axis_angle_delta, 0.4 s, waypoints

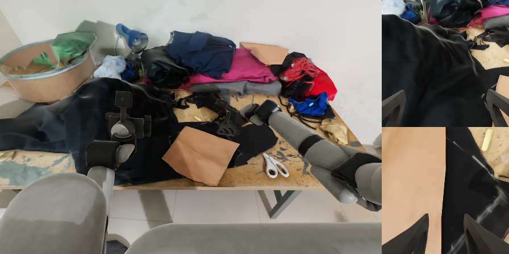R 609 -69 56, 24 55 -80, 91 -41 0, 38. L 536 249 191, 92 -2 -40, -5 -100 -6, 89. Base. Camera 67 59 633, 69 0 -72, 0 -100 0

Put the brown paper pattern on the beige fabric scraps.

right position: 0.0 0.0 0.0; gripper: 3.8
left position: 0.0 0.0 0.0
base: 1.9 0.7 0.0
